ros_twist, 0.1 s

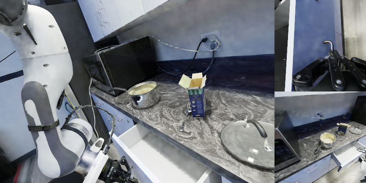R 343 -10 -123, 51 -48 -71, -81 2 -59, 8. Camera 270 -377 356, 46 81 -36, 77 -57 -30

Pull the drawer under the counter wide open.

twist: {linear: {x: 0.008, y: -0.002, z: 0.020}, angular: {x: 0.00, y: 0.00, z: 0.00}}
gripper: {position: 0.002}
